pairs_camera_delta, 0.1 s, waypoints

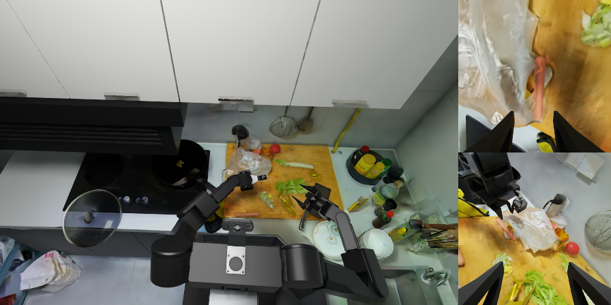R 327 186 1252, -67 -43 61, 59 -80 9, 63. L 94 156 1437, 11 15 98, 15 97 -16, 39. Camera 1368, 2 -57 -82

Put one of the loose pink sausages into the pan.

R: position x=+0 y=+0 z=+0 rotation rx=-0.1 ry=+0.1 rz=-0.3 grip=+1 | L: position x=-4 y=+15 z=+32 rotation rx=-1.3 ry=-1.2 rz=+0.8 grip=+1
